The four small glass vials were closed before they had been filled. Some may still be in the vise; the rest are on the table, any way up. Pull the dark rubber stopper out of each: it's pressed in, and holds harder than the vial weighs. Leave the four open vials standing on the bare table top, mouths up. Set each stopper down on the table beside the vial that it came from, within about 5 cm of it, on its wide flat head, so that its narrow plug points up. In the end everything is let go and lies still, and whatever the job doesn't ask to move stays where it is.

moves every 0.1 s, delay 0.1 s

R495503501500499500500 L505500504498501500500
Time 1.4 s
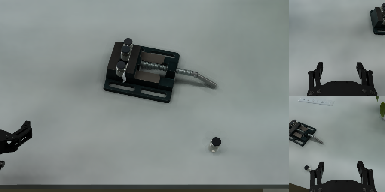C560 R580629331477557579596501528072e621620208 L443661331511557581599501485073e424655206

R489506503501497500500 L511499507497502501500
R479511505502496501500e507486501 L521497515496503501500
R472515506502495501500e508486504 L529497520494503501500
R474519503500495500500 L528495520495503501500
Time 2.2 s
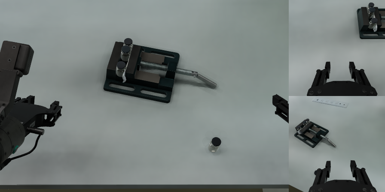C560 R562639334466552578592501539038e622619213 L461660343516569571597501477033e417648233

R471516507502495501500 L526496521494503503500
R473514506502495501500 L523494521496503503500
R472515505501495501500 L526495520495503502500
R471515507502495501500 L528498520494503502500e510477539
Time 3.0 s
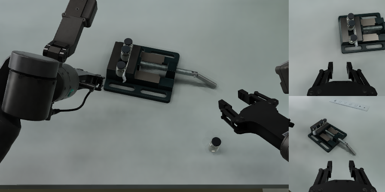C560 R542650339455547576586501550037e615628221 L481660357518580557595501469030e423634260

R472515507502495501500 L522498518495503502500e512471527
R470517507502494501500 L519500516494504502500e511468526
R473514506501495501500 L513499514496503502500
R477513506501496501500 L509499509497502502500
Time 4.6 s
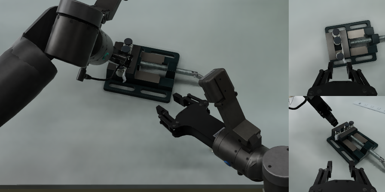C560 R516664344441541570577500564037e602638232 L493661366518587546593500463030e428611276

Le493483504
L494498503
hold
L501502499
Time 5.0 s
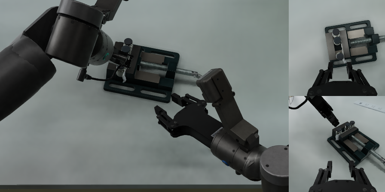C560 R515664344441541570577500564037e602638233 L492661367518587547593500463030e426609277

L500502499
hold
hold
hold
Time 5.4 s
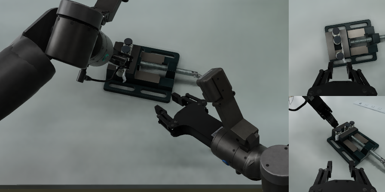C560 R515664344441541570577500564037e602638233 L492661366518587546593500463030e426608277

hold
hold
L502504502
L504508504
L505515507
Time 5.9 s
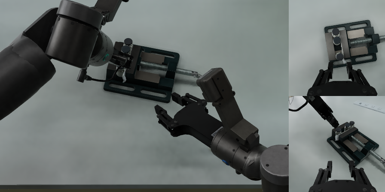C560 R515664344441541570577500564037e602638233 L493662367519587546593500463030e427608277

L506520509e512494505
L504519508e511493505
L501514508
L502508506
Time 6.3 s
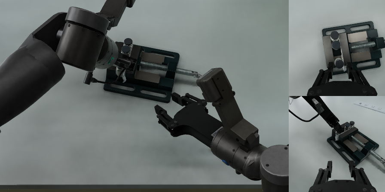C560 R515664344441541570577500564037e602638233 L494669370519587546593499463030e430607279

L502506503
L502502501500500500480
L501501500500500500480
L501501500500500500487
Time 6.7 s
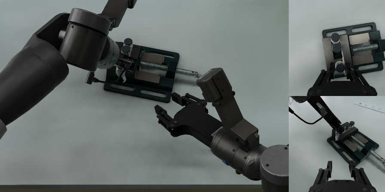C560 R515664344441541570577500564037e602638233 L495670371519587546593500463021e432606279

L501501500500500500491e501495502
L501499500500500500492e500493502
L500497500500501501492
L500492500
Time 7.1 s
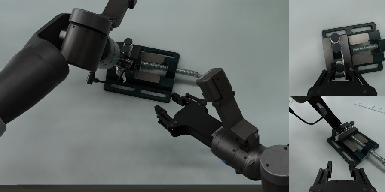C560 R515664344441541570577500564037e602638233 L495670371518587546593500463019e431605279

L500488500
L500483501
L500481501
L501483501
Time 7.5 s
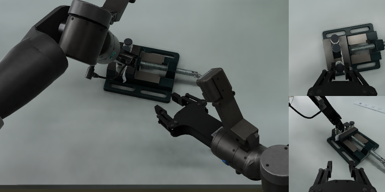C560 R515664344441541570577500564037e602638233 L495665371518587546593500463019e431603280

L500487501
L500494500e498491502
L499497500e498492501
L498499501
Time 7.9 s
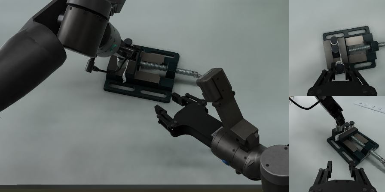C560 R515664344441541570577500564037e602638233 L495662371519587546593500463019e431601280

hold
hold
hold
hold
hold
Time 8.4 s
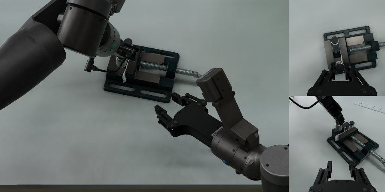C560 R515664344441541570577500564037e602638233 L495662371518587546593500463019e429600280

L495502496500502500490
L491503492500505500490
L481507485500510500490
L475510478499513500490
L474511480499510501490
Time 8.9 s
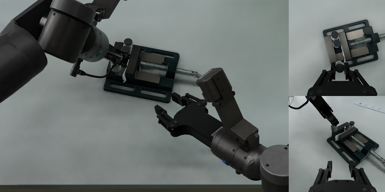C560 R515664344441541570577500564037e602638233 L491662367524586544588500453019e422599278

L476511479500510501490
L476511477500512500490e467488487
L476511480499510500490e472487488
R498500500 L475510482500510501490
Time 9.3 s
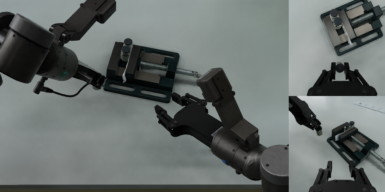C560 R515664344441541570577500564037e602639233 L480667358531587539579499439019e408597272

R497500499 L476513479500512501490
R497501499 L475514480500510501490
R493501498 L478515482500512500490
R487502497501501500500 L480516482500515500490
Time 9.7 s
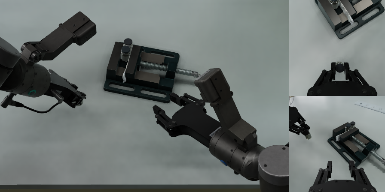C560 R514665344442541570577500564037e600639233 L472672350537586534567500426019e400594267

R480502495501502501500 L482515486499511501490
R475503494 L488511491499507501490
R473503493 L495506497500503500490
R474503493500501500500 L497504500
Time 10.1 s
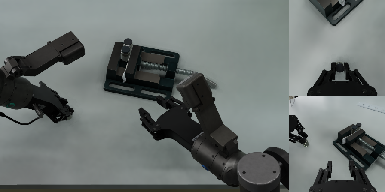C560 R506665343443540571578500563037e596642234 L468676346541587528558499419019e397593265

R475502494 L499502500500500500514
R474503493500501501500 L499502499500500500511
R475504494500502501500 L499500499500500500508
R474505493 L499499499
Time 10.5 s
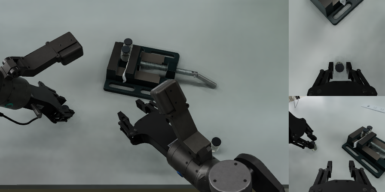C560 R495666340444539573579500561037e589646235 L467677347541587529558500419028e397592265

R475505493500501500500 L499494500498500503500
R475505494500502500500 L499489501497500505500
R475506494 L499485504495501509500
R474506494500501500500 L496485505492501512500
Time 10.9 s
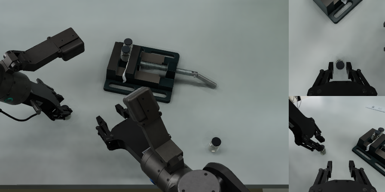C560 R484667338445539574580500559037e581649235 L466674346534591523558499419028e400589268

R476507496 L497486507492500513500
R479507497500501501500 L497490507494500512500
R484506498 L498495504495500509500
R488506499 L498497503495500508500
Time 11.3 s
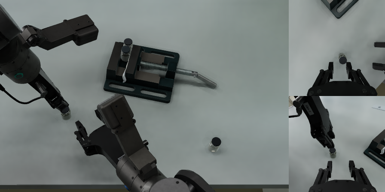C560 R476669337446538575581500559037e575651236 L464670348520597513558499419028e409584274

R490506499 L498498502496500507500
R492505500 L500498502497500506500
R493503500 L499499502497500506500e520488507
R494503501 L499499502497500505500e520487507
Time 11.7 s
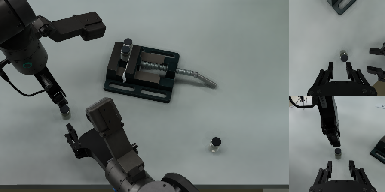C560 R472670336446538575581500559037e572652236 L464669348513599508558499419028e416581277

R494503501 L498498502497501507500
R494503501 L498499501496500508500
R496503501 L500499501497500506500
R499502501 L499500502
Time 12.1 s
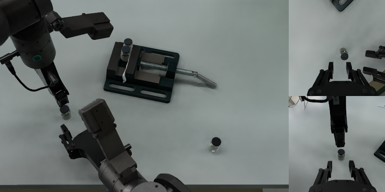C560 R470672336446538575581500559037e570652237 L463669348503600502558499419028e424577280

hold
hold
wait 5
R499502503 L503504496
R497504505 L506507492
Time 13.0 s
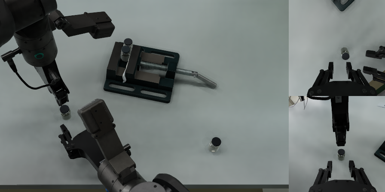C560 R470672337446538575581500558037e569652237 L463669349502600502558501419028e426578280

R495508509 L507513490
R493510511 L505517492
R493511512 L503516495e504503501
R493511511 L502513497e506500501
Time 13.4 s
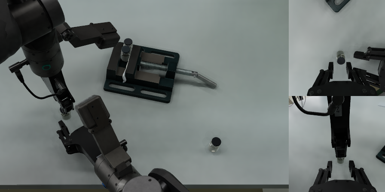C560 R467675341446538575581500558037e566651240 L466675345504600501558499419028e426579280

R495507507 L498506501
R496506506 L499502502
R495506506 L500502501
R495507506 L500503500
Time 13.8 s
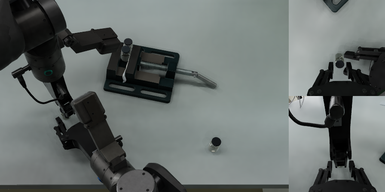C560 R465678344446538575581500558037e564651242 L466676346502600502558500419028e427579281

R497505504e500495509 L500503499e505494501
R497504504e501495510 Le506493501
R498504505 L497498502
R497505505 L499499501
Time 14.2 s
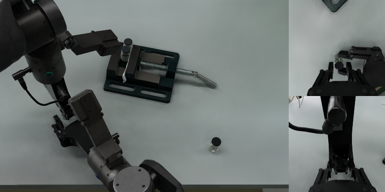C560 R464680346446538575581500558037e563649245 L466677345502600501558500419028e428578281

R497503503 L501499501
R498503502
R498502500500501500463 L500500500500500500484
R498501500500501500463 L500500500500500500484
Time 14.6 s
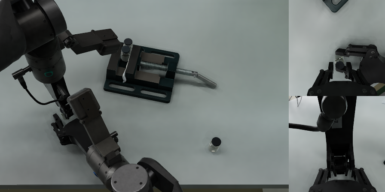C560 R464681347447538576582500558025e562649246 L466677345502600502558500419024e428578281

R499501499500500500475e504497506 L500500500500500500489
R500501499499499500481e505497506 L501500500500500500494
R500501499500499500481 L501499500500500500494
R500501499500500500481 L501499500500500500494
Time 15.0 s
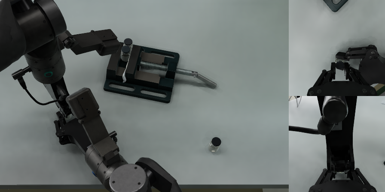C560 R463681347447538576582500558020e562648247 L466677346502600502558500419019e428578281

R499501499 L500500500500500500504
hold
hold
hold
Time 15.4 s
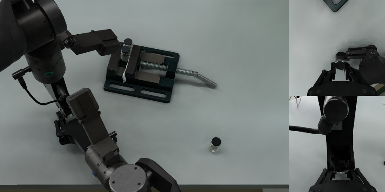C560 R463681347447538576582500557020e562648247 L465677345502600502558500419019e428578281

L501500500500500500514
L501500500500500500511
L500500500500500500507
hold
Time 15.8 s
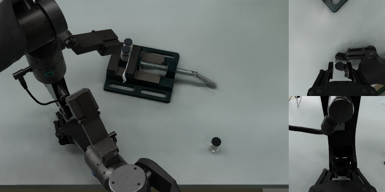C560 R463681347447538576582500557020e562648247 L466677345502600502558500419029e428578281

hold
hold
L499499500
L499499500
L500499501
L500499500
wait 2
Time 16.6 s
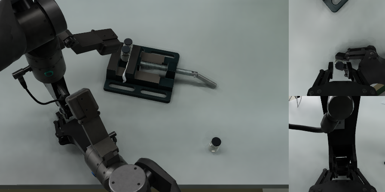C560 R463681347447538576582500557020e562648247 L466677345502600502558500419029e428578281

L500500500500500500484
L500500500500500500484
L500500500500500500489
L500500500500500500495
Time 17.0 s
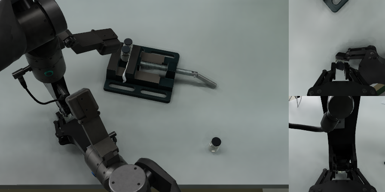C560 R463681347447538576582500557020e562648247 L466677346502600502558500419018e428577281

L500500500500500500495
L500500500500500500495
L500500500500500500505
hold
L500499500
L500498500
R500501500 L500494500
L500492500
L500486500
R500501499 L500482500
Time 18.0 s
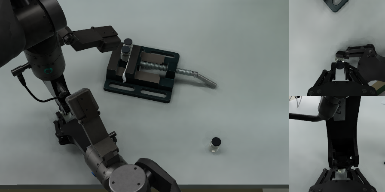C560 R463681347447538576582500557020e562648247 L466674346502600502558500419018e427575280

R500501499500500500518e504497505 L501478499501501497500
R500501499500500500518e505496506 L500476499503502494500
R503498499500500499515 L503478497506504489500
R504492499 L507480495509506486500
